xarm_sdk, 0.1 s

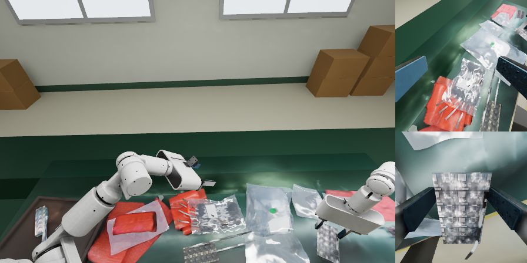R 352 -502 95, 1 0 -100, -44 -90 0, 71. L 489 -16 282, 36 -65 -67, -84 -54 7, 94. Base. Camera 58 2 879, 75 1 -66, 0 -100 -1
right.set_servo_cartesian([352.2, -502.1, 95.5, -179.8, -0.3, -26.3])
right.set_gripper_position(646)
left.set_servo_cartesian([489.3, -15.8, 281.8, 173.7, -47.5, -52.8])
left.set_gripper_position(850)
base.move(0.0, 0.0, 0.0)

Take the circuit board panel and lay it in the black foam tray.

right.set_servo_cartesian([352.4, -502.1, 95.4, -179.8, -0.4, -26.3])
right.set_gripper_position(531)
left.set_servo_cartesian([458.3, -46.7, 293.2, 178.3, -46.4, -63.2])
left.set_gripper_position(848)
